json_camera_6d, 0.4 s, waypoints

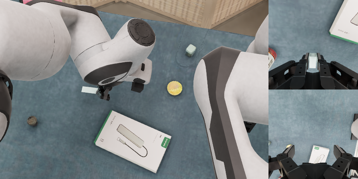R 227 36 750, -1 43 90, -17 89 -42, 85. L -96 -4 1016, -34 36 87, -13 90 -42, 17. Camera 1003, 0 -40 -91
{"right": {"position": [0.227, 0.036, 0.750], "rotation": [0.985, 0.158, -0.065, -0.170, 0.889, -0.424], "gripper": 0.085}, "left": {"position": [-0.096, -0.004, 1.016], "rotation": [0.930, 0.256, 0.262, -0.128, 0.898, -0.422], "gripper": 0.017}}

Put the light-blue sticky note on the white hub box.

{"right": {"position": [0.227, 0.036, 0.750], "rotation": [0.985, 0.158, -0.065, -0.170, 0.889, -0.424], "gripper": 0.085}, "left": {"position": [-0.054, 0.050, 0.971], "rotation": [0.846, -0.220, 0.486, 0.425, 0.829, -0.364], "gripper": 0.000}}
